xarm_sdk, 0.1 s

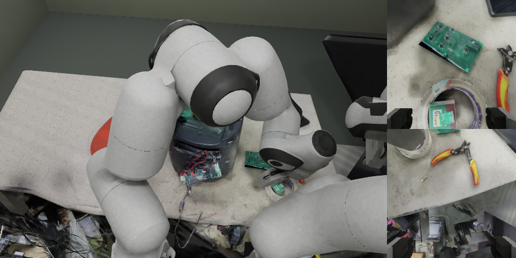R 324 -442 181, 0 0 -100, 98 -20 0, 77. L 262 -211 79, 24 14 -96, 48 -88 -1, 71. Camera -315 5 971, 64 8 -77, 12 -99 0
right.set_servo_cartesian([323.8, -442.0, 181.3, -179.9, 0.0, 78.7])
right.set_gripper_position(835)
left.set_servo_cartesian([262.2, -211.3, 78.7, -179.7, -16.4, 28.6])
left.set_gripper_position(772)

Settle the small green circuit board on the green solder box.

right.set_servo_cartesian([323.8, -442.1, 181.3, -179.9, 0.0, 78.7])
right.set_gripper_position(850)
left.set_servo_cartesian([270.8, -209.3, 89.5, -179.7, -16.5, 20.6])
left.set_gripper_position(753)
